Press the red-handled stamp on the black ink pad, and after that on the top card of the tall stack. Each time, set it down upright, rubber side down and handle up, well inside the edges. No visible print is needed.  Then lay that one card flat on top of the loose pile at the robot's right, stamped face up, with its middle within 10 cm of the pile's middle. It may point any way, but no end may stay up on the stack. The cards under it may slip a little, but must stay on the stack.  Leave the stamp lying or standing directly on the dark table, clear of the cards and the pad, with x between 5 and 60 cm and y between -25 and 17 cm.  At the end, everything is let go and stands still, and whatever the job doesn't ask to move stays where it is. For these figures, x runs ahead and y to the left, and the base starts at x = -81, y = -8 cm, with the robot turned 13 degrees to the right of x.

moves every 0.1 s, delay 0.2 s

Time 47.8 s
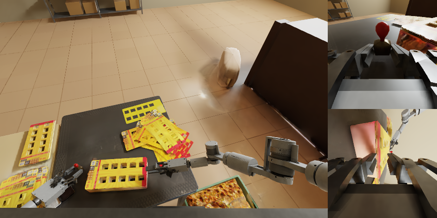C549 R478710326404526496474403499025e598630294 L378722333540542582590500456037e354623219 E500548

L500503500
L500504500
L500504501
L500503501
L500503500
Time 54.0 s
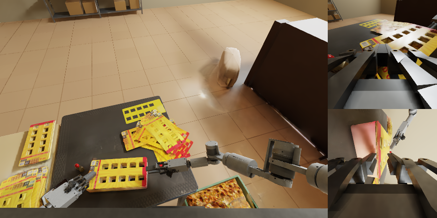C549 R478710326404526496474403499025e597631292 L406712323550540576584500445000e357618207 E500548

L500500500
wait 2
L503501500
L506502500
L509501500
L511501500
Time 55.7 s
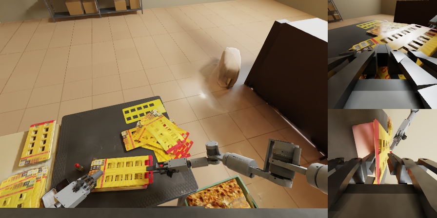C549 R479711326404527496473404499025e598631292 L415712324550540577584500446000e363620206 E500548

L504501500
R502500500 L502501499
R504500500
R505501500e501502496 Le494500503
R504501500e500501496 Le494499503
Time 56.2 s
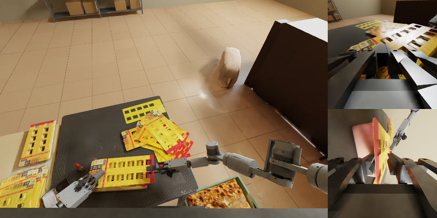C549 R479711326404526496474404499026e598631292 L417711324550540577584500446000e364620206 E500548

R504502500
R504501501
R504500500
R504501501
R504502500
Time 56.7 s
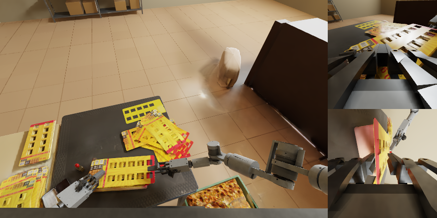C549 R481711325404526496474403499026e599632291 L418711324550540577584500446000e363620207 E500548

R504500500
R505501501
R504502501
R503501500
hold
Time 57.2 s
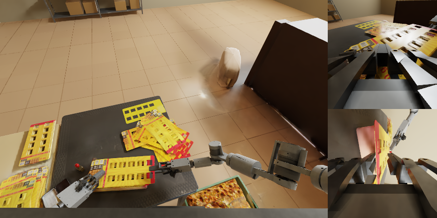C549 R482711326404526496474403499026e601632291 L418711324550540577584500446000e363620207 E500548

hold
hold
hold
R500498501 L500495500
R500496501500500502500 L500489500
R500493500500500503489 L499488499500500500514
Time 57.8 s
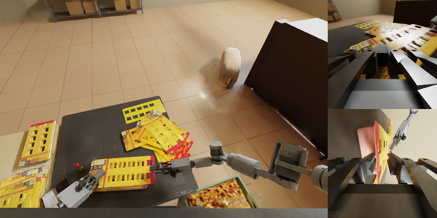C549 R483710326404526496474403499026e602632290 L418711324550540577584500446000e363619206 E500548

R500491500499500503489 L499487499500500500511
R500490500500500504486 L499486497500500499525
R500489500500500504495 L498487496500500499517
R501489500499500504490 L497487496500500500526
R500490500500500504500 L497486495500500500518
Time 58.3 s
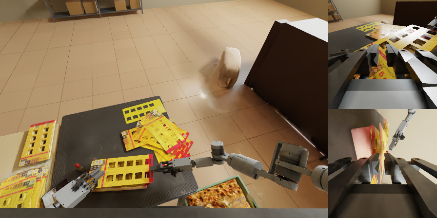C549 R483706325402520496480402499007e602632290 L417705323550540577584499446019e360616203 E500548

R500491501 L496486494500500500522
R500490501 L496486493500500500514
R501495500 L498493496500500500509
hold
hold
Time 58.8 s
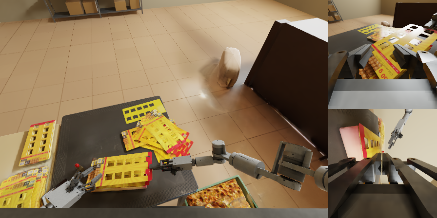C549 R483700326401516496484401499001e605633290 L415698320550541577584499446050e358611198 E500548

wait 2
R498497505500502501500e500501498
R493491518502508504500e498503492
R491484534503516507500e497505486
R494481548503523507500e497507479
R503484559502528506500e496508475
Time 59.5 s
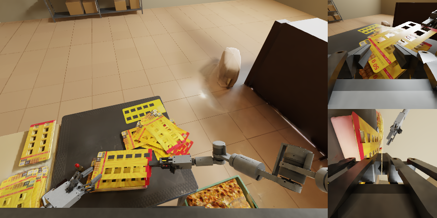C549 R481697331401512505488401498001e604633287 L415698320550541577584499446051e358611198 E500548

R516492564500532504500e494508473
R530503563497533501500e494507472
R541515555495530498500e494506473
R547524544493527497500e493504475
R545527530492523496500e495503479
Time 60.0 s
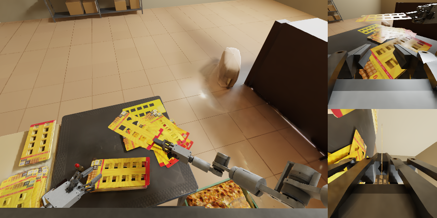C549 R490694364418506557493400500001e602637275 L415698320550541577584499446051e358611198 E500548

R536525518492516496500e497502483
R522516509495509499500e498501490
R508506502499504500500e499501497
hold
hold
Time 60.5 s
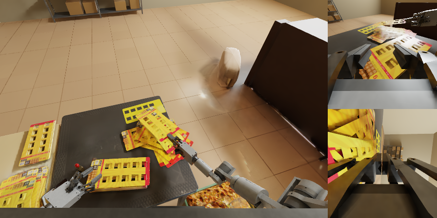C549 R508705376440518578489402514001e600638266 L415698320550541577584499446051e358611198 E500548

hold
hold
R500503501497500498500
R500507501495499496500
R500508501495499495500
R501508502495500495500
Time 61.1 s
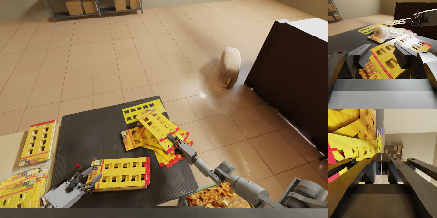C549 R508705376441521578488402517001e600638265 L415698320550541577584499446051e358611198 E500548

R501510500497500497518
R501511499499500499518
R500512500497500498515
R499514500495500497500
R500514500494500495500
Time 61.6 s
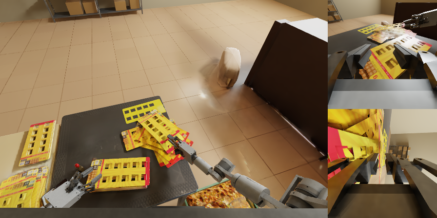C549 R509711376442530576482405523017e602638266 L415698320550541577584499446051e358611198 E500548

R501514499494500494500
R501508500497500497500
R502508498495500497500
R503511496492500494500
R506508493492500493500
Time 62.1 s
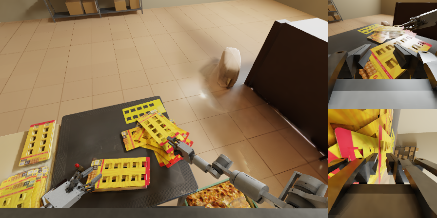C549 R508717375445541572474409532018e603638268 L415698320550541577584499446051e358611198 E500548

R508505490493500494500
R506503493496500497500
R506502493498500499505
R508501490498500499505
R506501494
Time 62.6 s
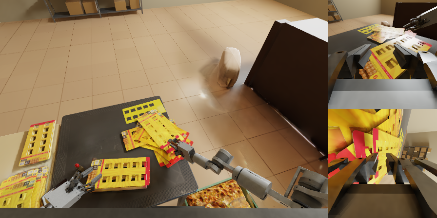C549 R511719372449554567467416542018e609638270 L415698320550541577584499446051e358611198 E500548

R505500494500500499505
R507498490500500500505
R506499493
R506494493500500500512
R507487490500500500512
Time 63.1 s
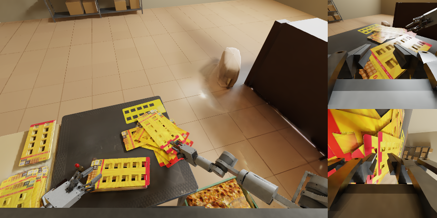C549 R514719368449555566466416543025e613639266 L415698320550541577584499446051e358611198 E500548

R510475488500500500523
R511464487500500499517
R507479492499500499511
R502496497
hold
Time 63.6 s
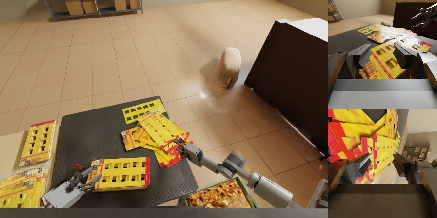C549 R518707363449555566466416543051e620638260 L415698320550541577584499446051e358611198 E500548

hold
hold
hold
hold
hold
